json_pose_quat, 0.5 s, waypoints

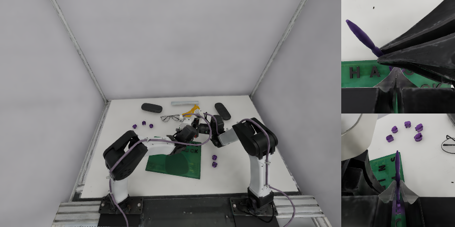R 365 0 97, 21 98 -6, 93 -22 -29, 6. L 340 -3 58, 77 -17 -62, -19 -98 3, 1. Camera -115 52 825, 64 3 -76, 1 -100 -3
{"right": {"position": [0.365, 0.000, 0.097], "rotation": [0.505, -0.625, -0.370, -0.466], "gripper": 0.006}, "left": {"position": [0.340, -0.003, 0.058], "rotation": [0.055, 0.896, -0.078, 0.434], "gripper": 0.001}}

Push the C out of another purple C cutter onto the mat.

{"right": {"position": [0.378, -0.002, 0.121], "rotation": [0.504, -0.614, -0.375, -0.479], "gripper": 0.000}, "left": {"position": [0.335, 0.001, 0.059], "rotation": [0.046, 0.903, -0.086, 0.418], "gripper": 0.000}}
